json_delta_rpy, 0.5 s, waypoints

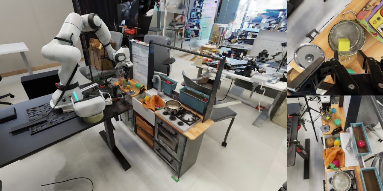R 576 220 215, 1 2 -100, 65 76 2, 43. Camera -124 -1055 890, 50 69 -52, 81 -59 0

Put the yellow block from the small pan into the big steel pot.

{"arm": {"position": {"x": 2.1, "y": 4.4, "z": -15.8}, "rotation": {"roll": -1.1, "pitch": 1.0, "yaw": -1.0}, "grip": 0.49}}
